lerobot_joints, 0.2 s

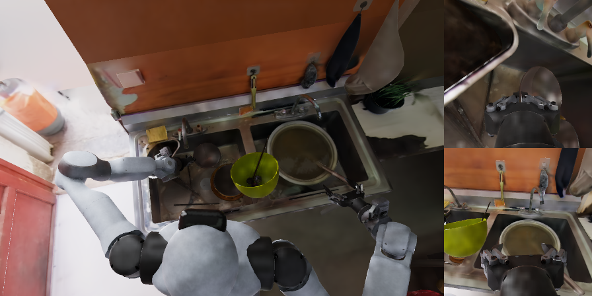R joints -131 51 109 121 50 -35 -54, 297 -462 416, 77 28 -58, 35 -94 2, 90. L joints 157 44 -78 -100 -154 -12 -17, 497 127 103, 47 -35 -81, 30 -80 52, 5. Camera -19 -43 1409, 41 2 -91, 3 -100 -1
{"right_j1.pos": -130.9, "right_j2.pos": 50.7, "right_j3.pos": 109.0, "right_j4.pos": 121.3, "right_j5.pos": 50.4, "right_j6.pos": -34.6, "right_j7.pos": -53.9, "right_grip.pos": 100, "left_j1.pos": 156.6, "left_j2.pos": 43.7, "left_j3.pos": -78.4, "left_j4.pos": -99.8, "left_j5.pos": -154.2, "left_j6.pos": -12.4, "left_j7.pos": -16.6, "left_grip.pos": 5}

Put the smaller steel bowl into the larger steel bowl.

{"right_j1.pos": -130.9, "right_j2.pos": 50.7, "right_j3.pos": 109.0, "right_j4.pos": 121.3, "right_j5.pos": 50.4, "right_j6.pos": -34.6, "right_j7.pos": -53.9, "right_grip.pos": 100, "left_j1.pos": 156.0, "left_j2.pos": 42.3, "left_j3.pos": -79.7, "left_j4.pos": -101.8, "left_j5.pos": -153.6, "left_j6.pos": -12.3, "left_j7.pos": -17.8, "left_grip.pos": 0}
